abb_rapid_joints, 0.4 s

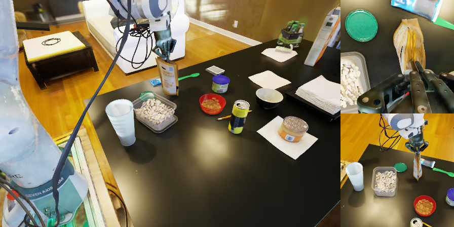R joints 11 20 20 -113 -14 137 120, 557 314 188, 13 1 -99, 98 17 13, 3. Camera 155 -401 568, 38 65 -66, 85 -52 -3
MoveAbsJ [11.2,19.7,20.0,-112.8,-14.0,137.2,120.3], vmax, fine, tool0;
g_MoveTo 3.1;

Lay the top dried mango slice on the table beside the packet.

MoveAbsJ [10.3,9.2,21.6,-111.6,-6.9,125.3,115.3], vmax, fine, tool0;
g_MoveTo 0.2;
